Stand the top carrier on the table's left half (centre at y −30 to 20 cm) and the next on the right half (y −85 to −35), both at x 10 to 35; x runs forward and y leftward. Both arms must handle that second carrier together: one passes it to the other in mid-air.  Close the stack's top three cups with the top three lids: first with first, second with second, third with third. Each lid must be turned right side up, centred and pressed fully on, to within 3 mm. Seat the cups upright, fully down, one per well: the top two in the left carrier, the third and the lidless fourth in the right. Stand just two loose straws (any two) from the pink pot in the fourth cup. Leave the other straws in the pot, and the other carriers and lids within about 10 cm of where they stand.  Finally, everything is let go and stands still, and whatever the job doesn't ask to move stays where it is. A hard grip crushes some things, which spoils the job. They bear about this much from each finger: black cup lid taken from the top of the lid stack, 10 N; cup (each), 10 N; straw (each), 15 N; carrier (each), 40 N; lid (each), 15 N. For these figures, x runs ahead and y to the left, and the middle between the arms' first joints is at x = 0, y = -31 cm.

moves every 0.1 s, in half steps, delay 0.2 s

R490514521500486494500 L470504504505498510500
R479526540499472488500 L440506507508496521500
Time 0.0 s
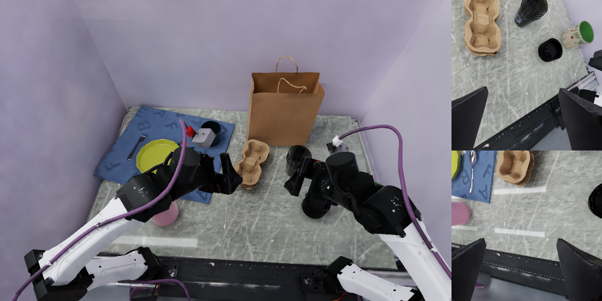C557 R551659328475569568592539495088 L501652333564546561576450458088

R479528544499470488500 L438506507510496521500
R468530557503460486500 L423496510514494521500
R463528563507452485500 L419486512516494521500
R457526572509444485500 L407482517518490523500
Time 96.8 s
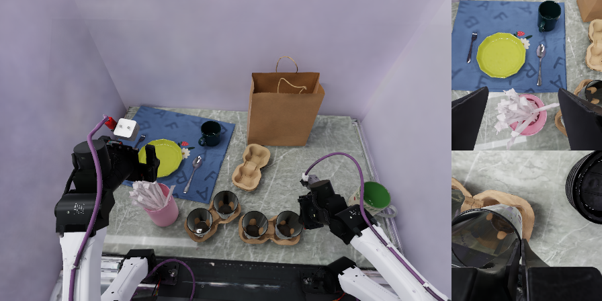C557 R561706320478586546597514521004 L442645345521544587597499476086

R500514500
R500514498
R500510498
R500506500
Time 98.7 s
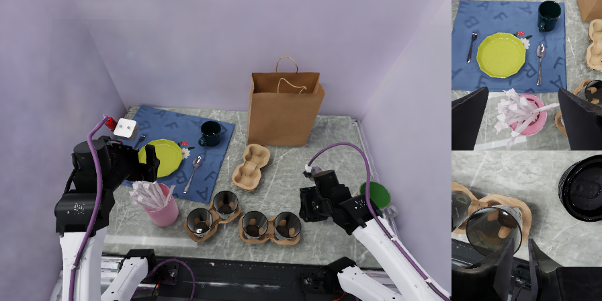C557 R562698324481588543598512517020 L442645345521544587597499476086

R536506555468514480500
R529498542483510483500
R529506532487506487500
R526512522489504487500
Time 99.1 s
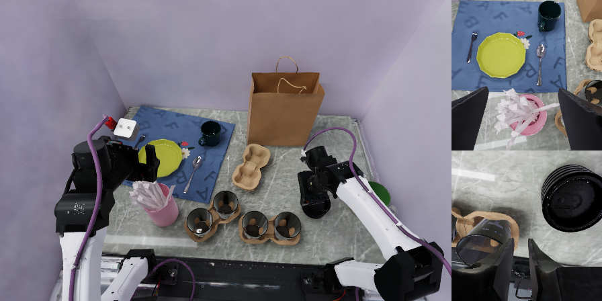C557 R566701334492596525600506507020 L442645345521544587597499476086

R526514526489506489500
R522510520491504491500
R517508515495502492506
R515506513500500494506
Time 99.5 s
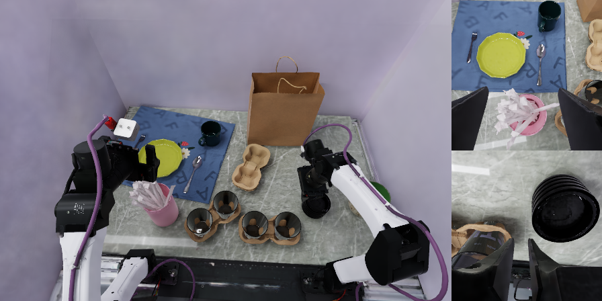C557 R569706339497598518600503504020 L442645345521544587597499476086

R513506513
R513512513500502494500
R513514509498502494500
R514518505496502494500
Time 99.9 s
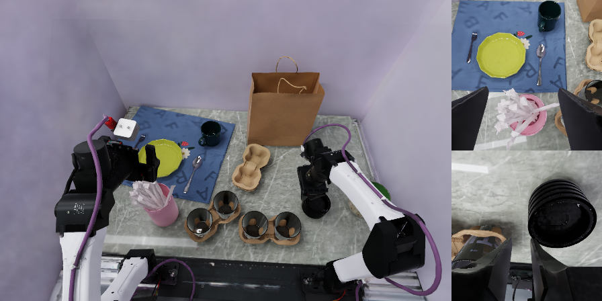C557 R570707340497598518600503503025 L442645345521544587597499476086

R514520503496500494500
R514516499496500494500
R512512495496500494500
R510508495496500494500
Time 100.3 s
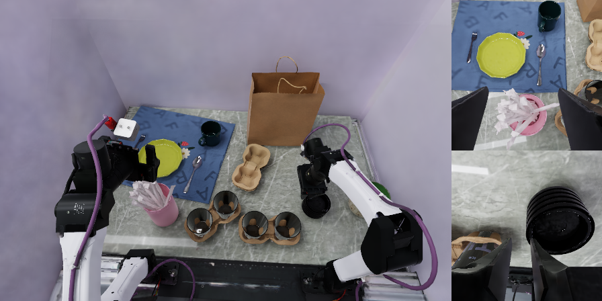C557 R570709342497598518600502503025 L442645345521544587597499476086

R509506493496500494500
R511506493496500494500
R509506491496500494500
R509506491496502494500
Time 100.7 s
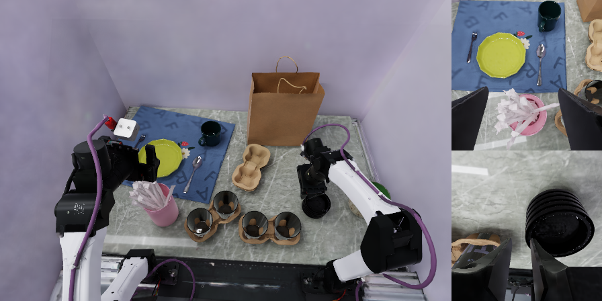C557 R570709342497598518600502503025 L442645345521544587597499476086

R507504491496502496500
R506502494
R504500494
R502500494
